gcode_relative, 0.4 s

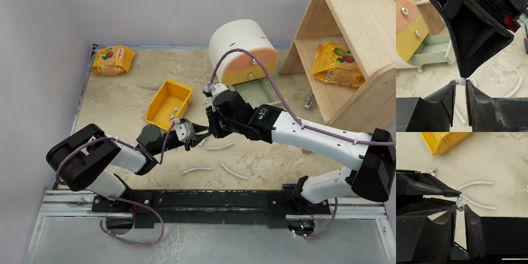R 216 -7 167, 53 47 -71, 55 -82 -14, 13. L 214 13 145, 35 -94 4, -92 -35 -16, 18. Camera -168 31 879, 46 1 -89, 1 -100 -1

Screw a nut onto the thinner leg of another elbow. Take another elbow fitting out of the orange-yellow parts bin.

T1 G91 G1 X0.8 Y-1.5 Z-0.6 A-4.2 B14.1 C-32.1 S0.0
T2 G91 G1 X0.4 Y0.6 Z-0.2 A0.0 B0.0 C0.0 S0.0
